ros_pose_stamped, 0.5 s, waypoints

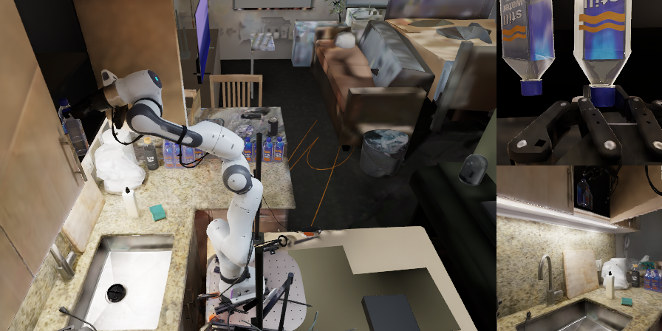R 543 -181 983, 94 -2 -34, 4 100 4, 29. Camera 17 964 1626, -7 -77 -63, -100 10 0
pose: {position: {x: 0.5430, y: -0.1812, z: 0.9833}, orientation: {x: 0.026, y: 0.818, z: 0.005, w: 0.575}}
gripper: {position: 0.0293}

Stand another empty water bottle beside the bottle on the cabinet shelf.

pose: {position: {x: 0.6014, y: -0.1827, z: 0.9933}, orientation: {x: 0.019, y: 0.816, z: -0.011, w: 0.578}}
gripper: {position: 0.0000}
